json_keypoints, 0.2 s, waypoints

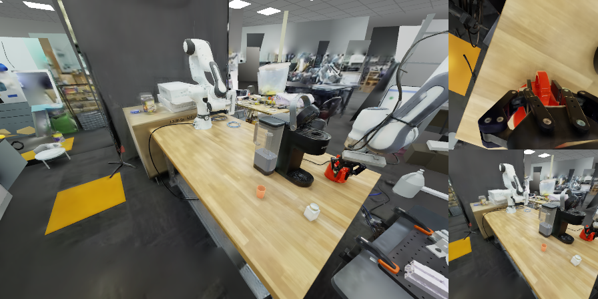R 418 -123 53, 0 1 -100, 79 62 1, 40. Camera 158 660 545, 78 -38 -50, -44 -90 0
{"arm": {"points": [417.8, -123.8, 172.7, 394.6, -141.8, 52.5, 441.9, -104.4, 52.9]}}

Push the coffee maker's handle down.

{"arm": {"points": [417.4, -124.5, 188.7, 394.6, -142.4, 68.6, 441.3, -105.4, 69.0]}}
